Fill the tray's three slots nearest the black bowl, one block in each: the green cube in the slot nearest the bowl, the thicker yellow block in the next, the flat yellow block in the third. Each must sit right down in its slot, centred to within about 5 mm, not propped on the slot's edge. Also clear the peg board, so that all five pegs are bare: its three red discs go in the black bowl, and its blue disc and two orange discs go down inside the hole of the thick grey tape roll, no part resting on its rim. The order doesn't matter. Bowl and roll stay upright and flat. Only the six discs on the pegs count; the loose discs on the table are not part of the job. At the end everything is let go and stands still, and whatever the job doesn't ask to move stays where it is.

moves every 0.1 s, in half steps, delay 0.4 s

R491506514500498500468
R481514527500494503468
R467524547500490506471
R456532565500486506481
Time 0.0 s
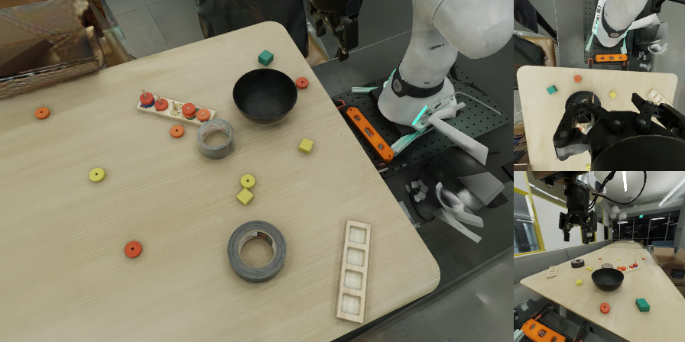C563 R540642395519598496542488410084e642556429

R452538576501484507491
R449540581501482507500
R449542581501482507500
R449542581501482507500
R449544579501482507500
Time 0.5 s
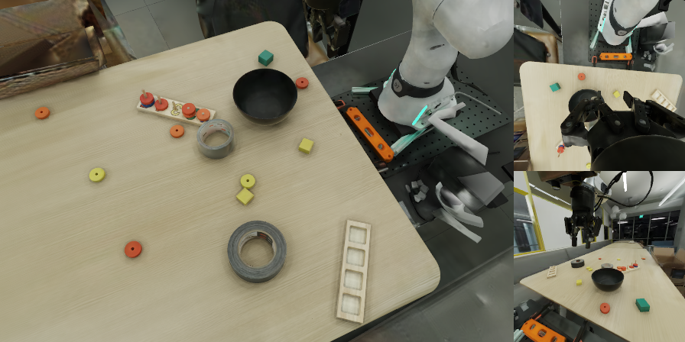C563 R536645400517599496545489411052e640555429

R449544579501480507500
R449544579502480506500
R450544580502480506500
R449544581502482506500
R446544581502482506500
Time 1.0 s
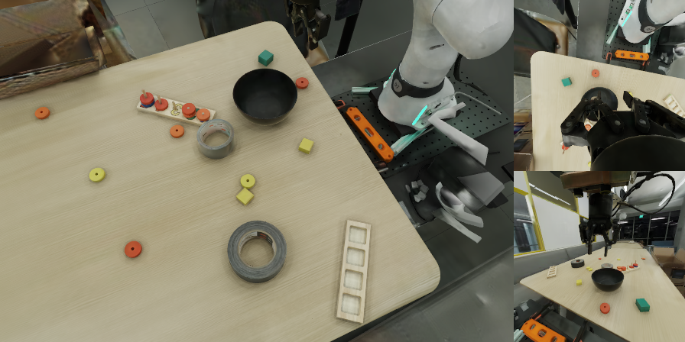C563 R527653413513599497554491416052e634552428

R446546581502482506500
R446548581502482506500
R446552581502480506500
R448554580505480506500
R449558576505480506500
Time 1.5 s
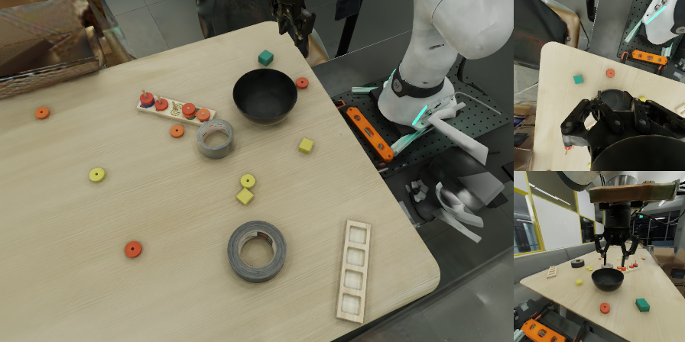C563 R520661425508600498562493422052e625549427

R453560568505482506500
R462546551504484505500
R467542539503486503500
R470538529501488502500
R471536522500490503500
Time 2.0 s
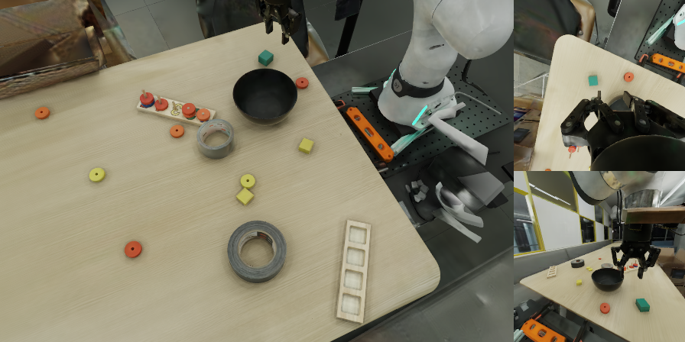C563 R512672437504600498570496429052e613546426

R474532522500490503500
R478522517500492503500
R481518514500494503500
R482514510
R484516509
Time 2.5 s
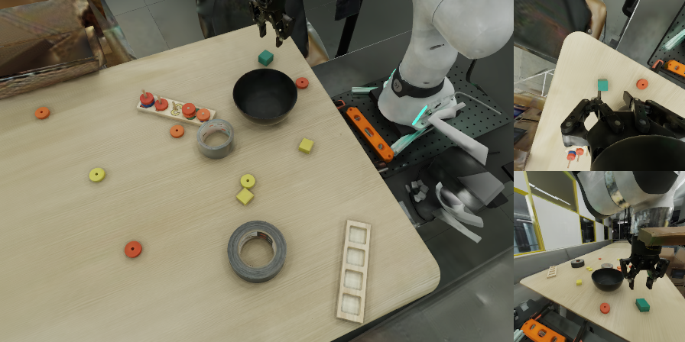C563 R509679443502600500574498433052e603546425

R485516507497496503500
R485518507498494504500
R487516509498494504500
R488510508
R491506505
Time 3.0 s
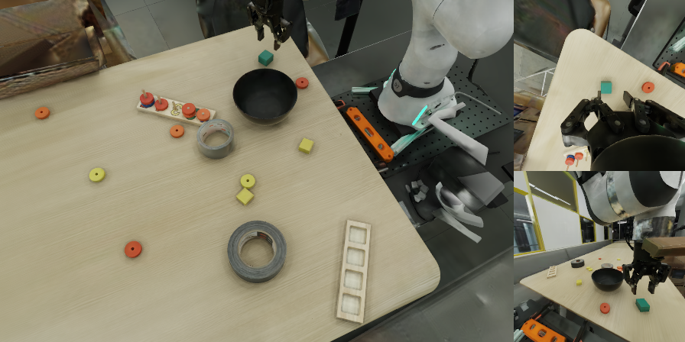C563 R508684445502600501576499435052e596546423

R491500502
R490498501
R490496501
R491496502
R491498502
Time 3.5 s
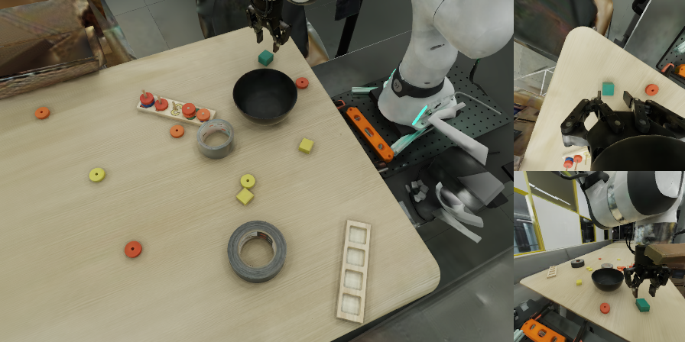C563 R507687446501600501577500437052e593546422

R494498502
R496498501
hold
hold
hold
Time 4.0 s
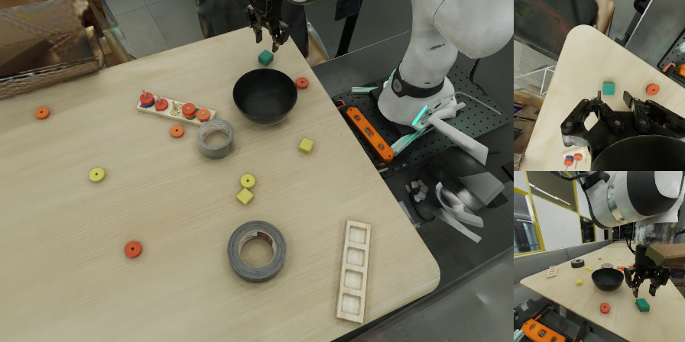C563 R506687446500600500578500437052e593546422

hold
R500516500
R500530500
R498532501
R501536502
R501534502
R501530502
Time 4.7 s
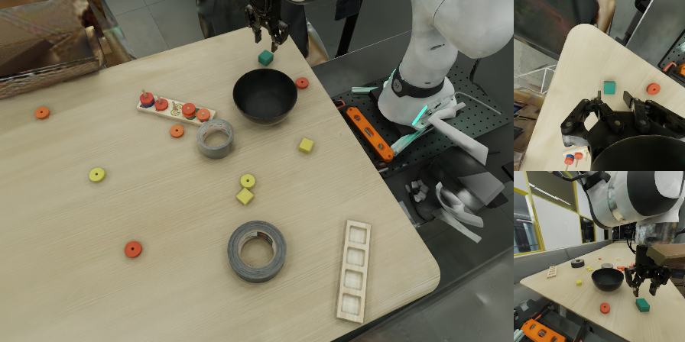C563 R506687445499600499578500437052e592546422

R503526500
R503524500
R503520500
R503518500
R503518500
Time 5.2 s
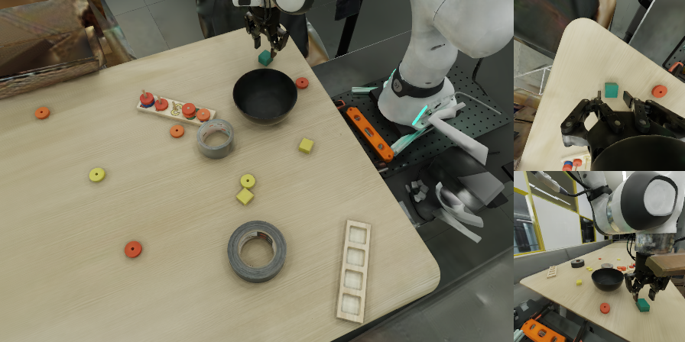C563 R505693445500600500578500437052e585547419

R502514499
R502510499
R500506497
R500502497
R499500496
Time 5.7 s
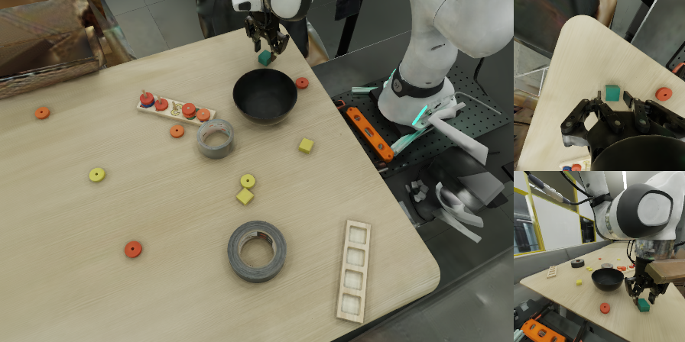C563 R505696446500600500578500437052e581548417

R499500496
R500500494
hold
hold
hold
hold
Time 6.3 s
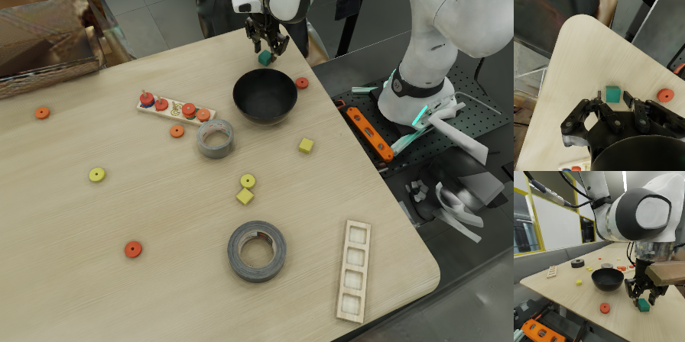C563 R505697446500600500578500438052e580548416

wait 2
R504500502500502500460
R503500500500502500460
R503500500500502500460
R502500499500500500461
R502500499500500500469
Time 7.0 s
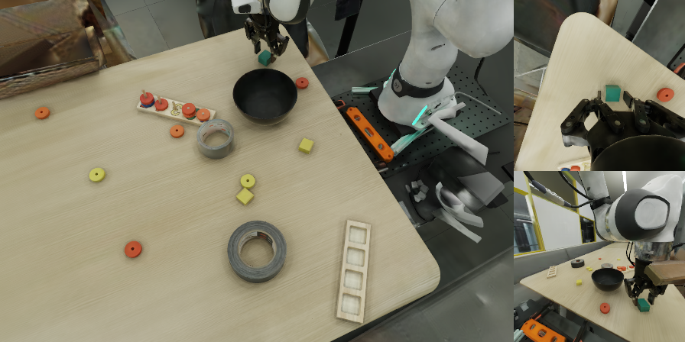C563 R505697445500600500578500438051e580548416

R502500499500500500469
R502500499500500500469
hold
hold
hold
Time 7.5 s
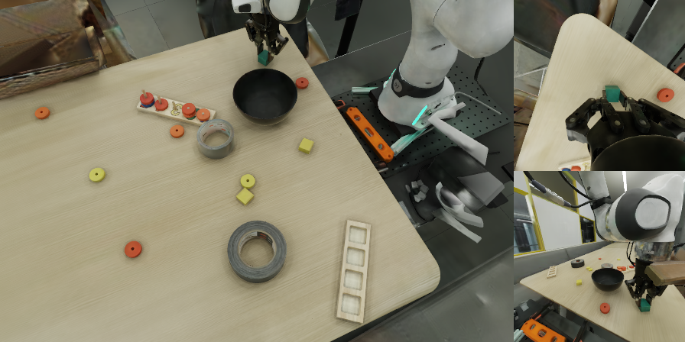C563 R505697446500600500578500438032e581548417

hold
R502486499
R502472499
R503444495
R506418489499496498490
R513404475496494498490
R517396464494494500490
R525404449496492501490
R531416438497492500490
R539436426497492500490
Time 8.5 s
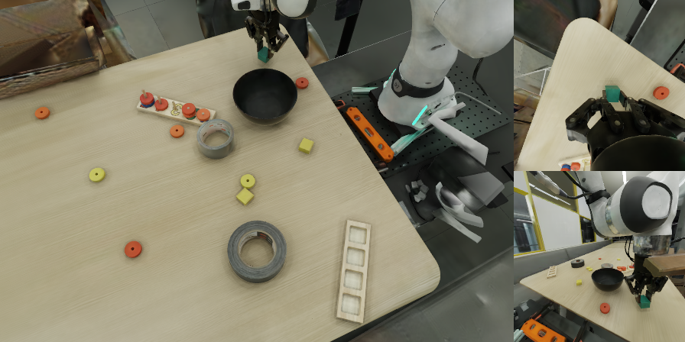C563 R505692445501600502579501439032e586547419

R544450419499492498490
R546462418499492498490
R548470418500492497490
R547478420502492499490
R547484420502492499490
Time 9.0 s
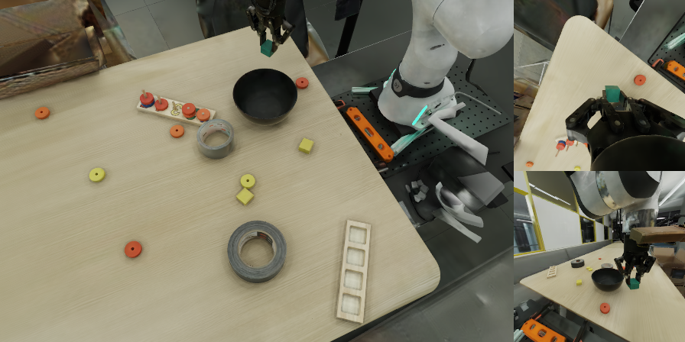C563 R508677434499600500582500443032e606546425

R546488418502492499490
R546492415502492496490
R544492414502492496490
R543492412502492496490
R543494410500492497490
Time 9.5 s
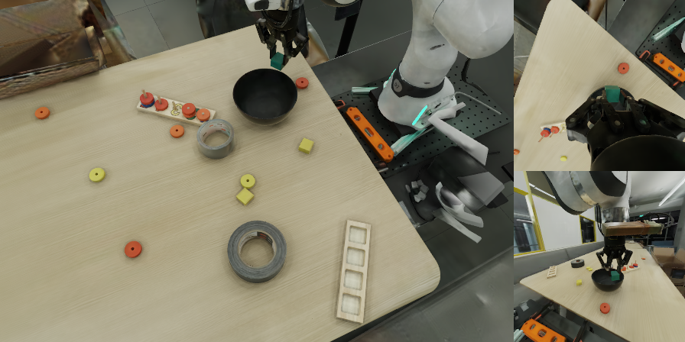C563 R514674418499600499585501447032e617547427

R543494410499492496490
R545494408498494494490
R544492407496494495490
R544492407498494494490
R545492405498492494490
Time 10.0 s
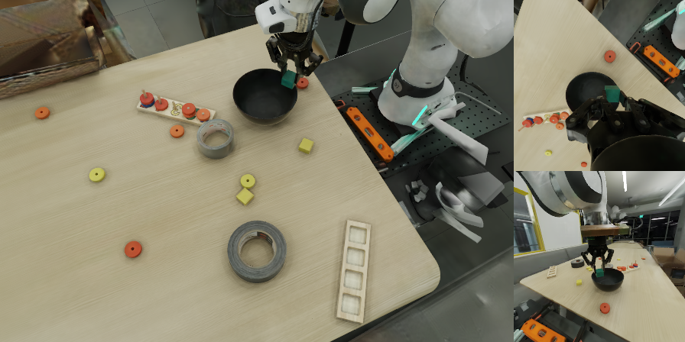C563 R521674402498600501588502452032e622548428

R544492404499492496490
R544494404499492496490
R544494404499494496490
R542494405498494494490
R542496405498494494490
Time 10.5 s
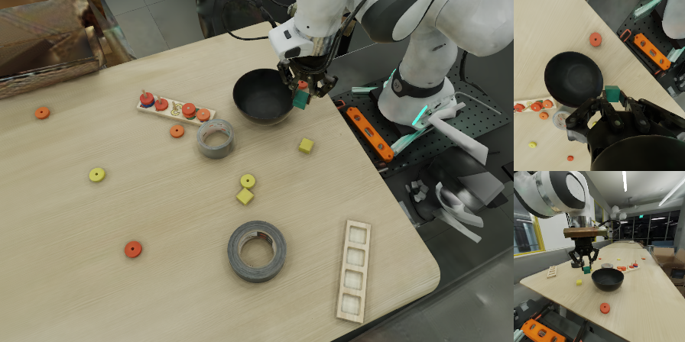C563 R527673386498600501590502456032e622549429

R539498405498494494490
R537498402500492494490
R533500400500492494490
R530498397500492494490
R529500396500494494490
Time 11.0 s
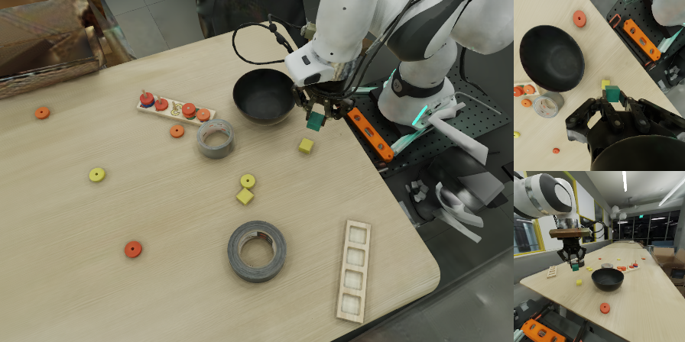C563 R535673370498600500592502461032e621548429

R527500394500494494490
R529500393500492494490
R530502392500492494490
R532502390502492493490
R532504390502494493490
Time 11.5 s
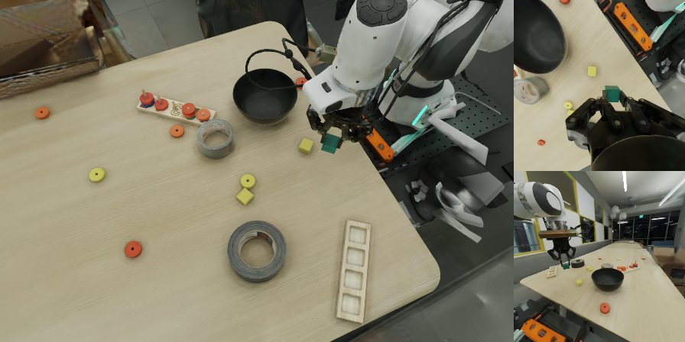C563 R542673354498600500594502465032e617547427

R532508390502494493490
R532512390502494493490
R532518390502492493490
R533526392502492493490
R533534392502492493490
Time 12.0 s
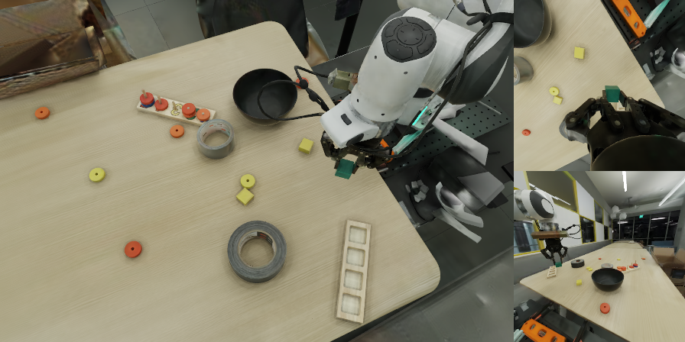C563 R548672338498600499595502470032e611545419

R531546399502494493490
R528554410502494493490
R521550429503496495490
R514552446503496495490
R507548459
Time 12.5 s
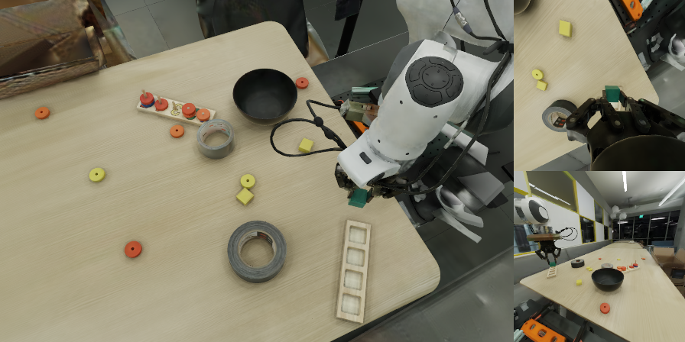C563 R553674323498600499597502475032e605544410

R504544468
R503538473
R503534476
R504526478
R503524479
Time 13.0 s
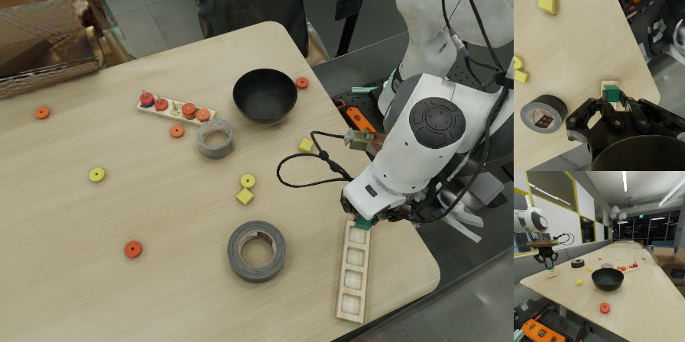C563 R557683313499600499598500478032e598545398

R501522480
R501524483
R500524484
R500520484
R500514484
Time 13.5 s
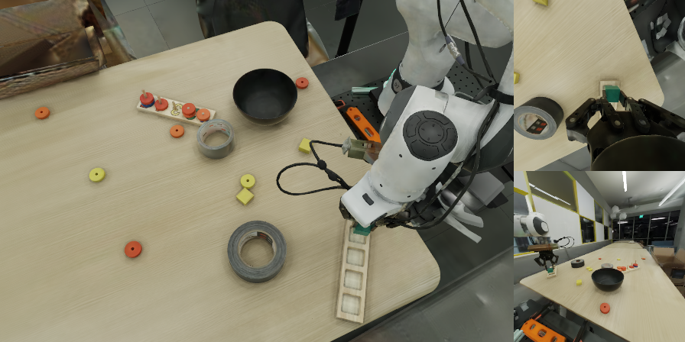C563 R557688312500600499598500478032e595547394

R498510486
R498506486
R498506486
R499506487
R501506489
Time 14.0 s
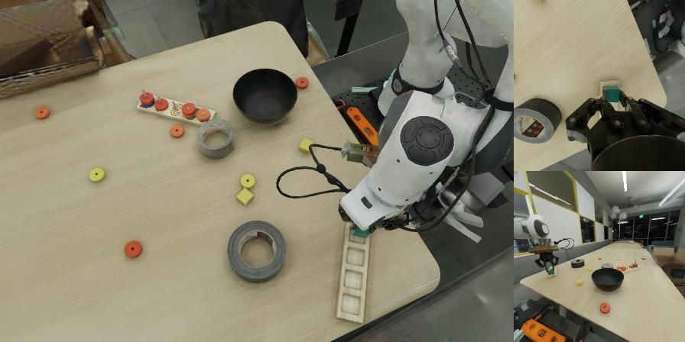C563 R557691312500600499598499478032e593547392

R499506493
R499504498
hold
R500498506
R501496504
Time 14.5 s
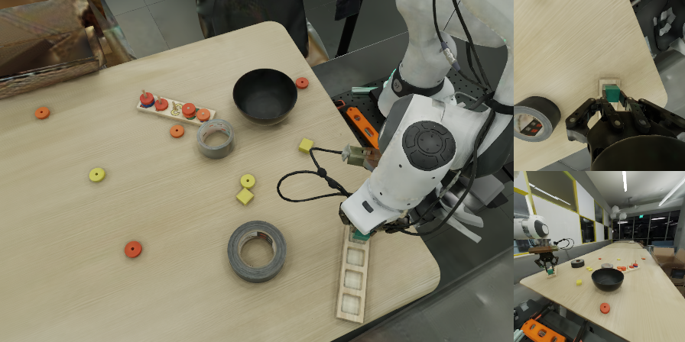C563 R557691310500600499598500479032e593548390

R501496504
R503496503
R501496502
R500496503
R500496503
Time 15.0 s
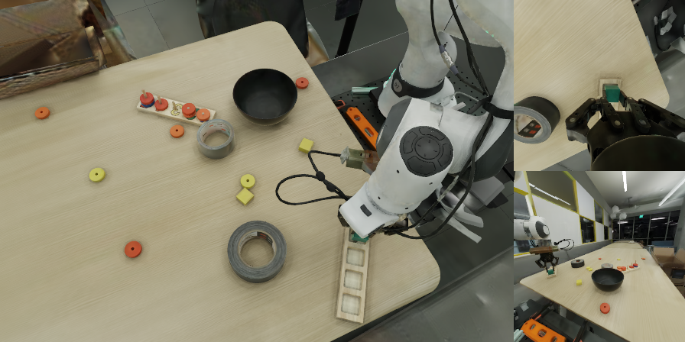C563 R557692310500600500598500479032e592548389

R500496503
R498500501
R497504500
R497510500
R497516500
R499520498
R499526498
R497528497
R499530496
R496526493
R496522493
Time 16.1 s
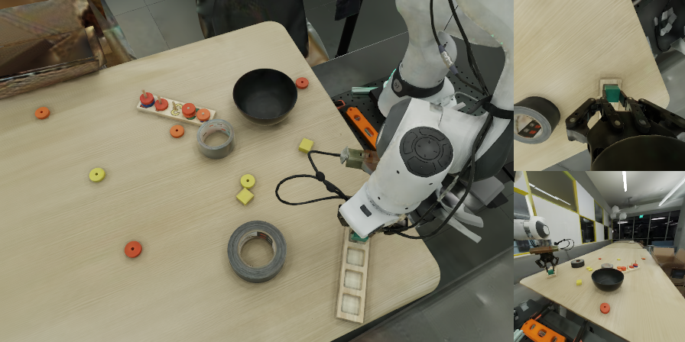C563 R557692310500600501598500479032e592548389

R498520494
R498518494
R498516491
R498514491
R498512494
